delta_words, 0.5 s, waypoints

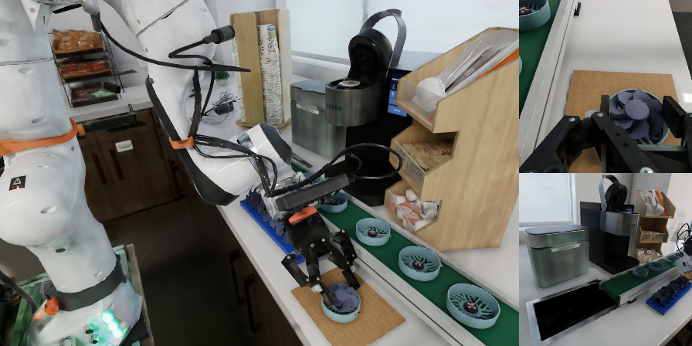R 99 447 366, 40 54 -74, -88 -1 -48, 50. Camera 488, -5 48 88, 100 10 0

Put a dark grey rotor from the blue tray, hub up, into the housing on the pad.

R left 3 up 1 tipaway 0 open 13
